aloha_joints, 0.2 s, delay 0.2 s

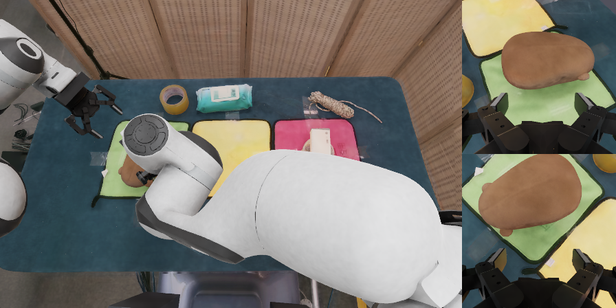R joints 0 21 43 -124 -29 152 -29, 446 179 156, 18 18 -97, 74 -67 1, 85. L joints 15 34 8 -92 -28 96 103, 565 368 150, -26 -54 -80, -91 42 1, 85. Camera 221 -30 829, 37 4 -93, 7 -100 -1
[0.257, 0.600, 0.143, -1.601, -0.489, 1.667, 1.792, 1.00, 0.000, 0.371, 0.752, -2.169, -0.499, 2.661, -0.512, 1.00]

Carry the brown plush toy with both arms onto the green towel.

[0.260, 0.588, 0.137, -1.615, -0.489, 1.683, 1.791, 1.00, 0.002, 0.360, 0.752, -2.175, -0.495, 2.658, -0.512, 1.00]
